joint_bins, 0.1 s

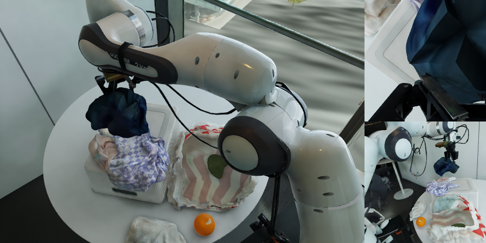R joints 0 38 22 -58 -14 94 21, 712 175 358, -1 0 -100, 3 100 0, 58. Camera 60 336 969, 56 -33 -76, -51 -86 0

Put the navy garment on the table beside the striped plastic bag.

122 116 128 109 132 135 132 66
